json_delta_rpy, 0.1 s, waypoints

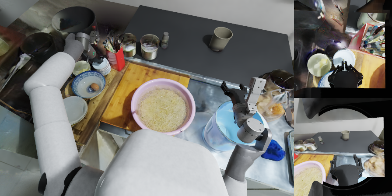R 575 -219 256, 95 16 -26, 17 -99 -1, 72. L 602 522 108, 39 10 -92, 26 -97 0, 4. Camera 47 30 861, 47 15 -87, 32 -95 1

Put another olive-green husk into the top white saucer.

{"left": {"position": {"x": -0.2, "y": 0.4, "z": -0.9}, "rotation": {"roll": 0.1, "pitch": 0.2, "yaw": -0.1}, "grip": 0.20}}
